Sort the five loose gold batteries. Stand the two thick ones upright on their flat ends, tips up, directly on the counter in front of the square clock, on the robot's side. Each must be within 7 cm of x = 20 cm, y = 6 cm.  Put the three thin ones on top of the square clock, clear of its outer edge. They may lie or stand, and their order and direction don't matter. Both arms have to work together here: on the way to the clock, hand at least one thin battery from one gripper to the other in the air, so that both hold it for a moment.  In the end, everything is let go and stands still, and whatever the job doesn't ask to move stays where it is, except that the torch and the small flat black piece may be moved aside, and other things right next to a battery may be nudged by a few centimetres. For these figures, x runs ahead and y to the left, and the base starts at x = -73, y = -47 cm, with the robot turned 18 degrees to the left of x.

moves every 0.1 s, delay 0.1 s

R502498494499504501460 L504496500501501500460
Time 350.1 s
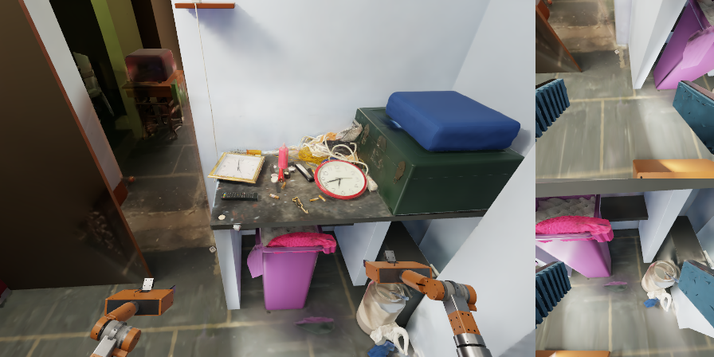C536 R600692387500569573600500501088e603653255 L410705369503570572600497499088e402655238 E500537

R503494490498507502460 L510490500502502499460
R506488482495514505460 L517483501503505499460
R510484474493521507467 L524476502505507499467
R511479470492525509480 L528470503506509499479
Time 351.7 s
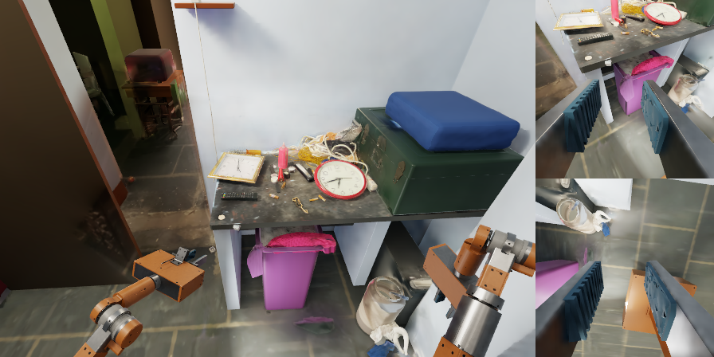C536 R620668335519598502518499402033e578644279 L450663372539548579589500455033e392653245 E500537

R501498501 L503497500
R501499502 L502499500
R501499502
R501498501
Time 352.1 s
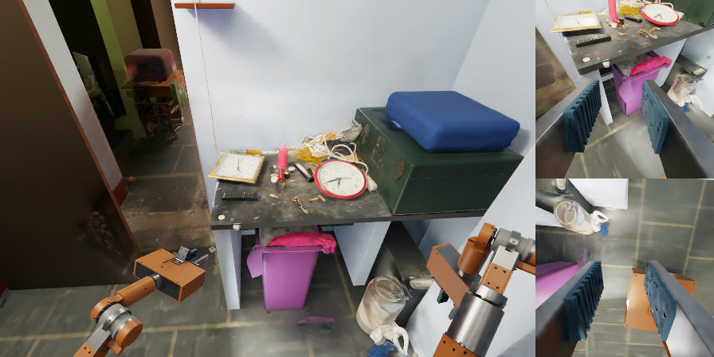C536 R620667334518598501515499401033e578643280 L451662372540547578589501454033e391653246 E500537

R501498501 L501498500
R500499501
hold
hold
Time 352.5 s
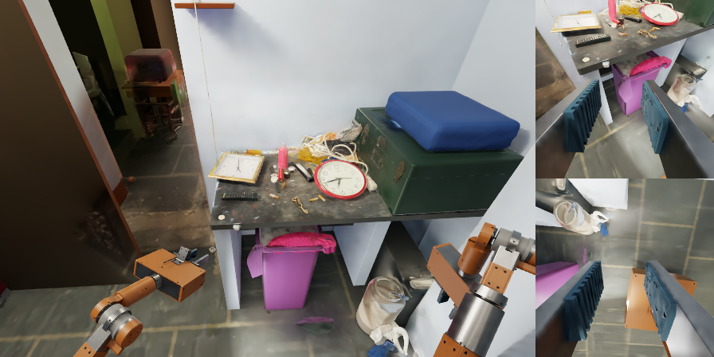C536 R620667334518598501515499401033e579643280 L451662372540547578589500454033e391653246 E500537

B505501500
B510502501
B514503502
B518504503
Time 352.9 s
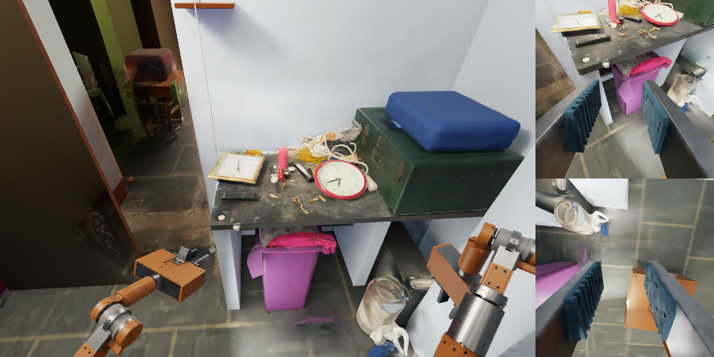C536 R620667335518598502515499401033e578643280 L451662372540547578589500454033e391653246 E500537

B518505503
B519505504
B519505504
B519505504
